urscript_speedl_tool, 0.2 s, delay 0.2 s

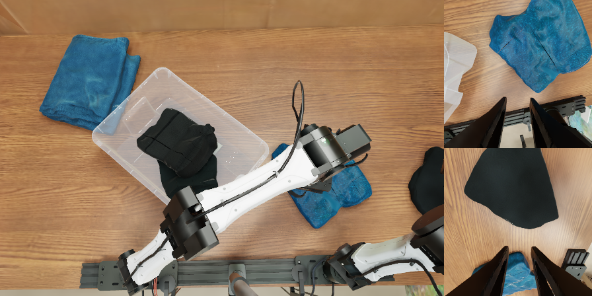R 545 762 186, -1 100 -1, 4 -1 -100, 31. L 186 738 177, 9 99 5, 98 -8 -20, 33. Camera 898, 0 94 33, 100 0 0

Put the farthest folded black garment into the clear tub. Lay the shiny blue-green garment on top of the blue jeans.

speedl(in_tool([0.025, 0.002, 0.001, 0.01, 0.00, 0.08]), a=5) # right
rq_move(166) # right
speedl(in_tool([-0.006, 0.025, 0.011, 0.00, -0.01, 0.03]), a=5) # left
rq_move(162) # left
